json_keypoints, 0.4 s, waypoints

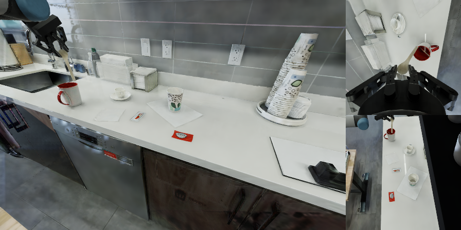R 618 295 276, 51 23 -83, -86 16 -49, 34. Camera 155 -443 385, 79 30 -53, 37 -93 3
{"arm": {"points": [556.5, 268.3, 374.8, 641.4, 291.1, 288.8, 595.1, 299.8, 262.4]}}

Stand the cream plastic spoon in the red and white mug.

{"arm": {"points": [533.8, 264.7, 339.0, 605.2, 302.2, 249.6, 588.1, 305.8, 239.7]}}
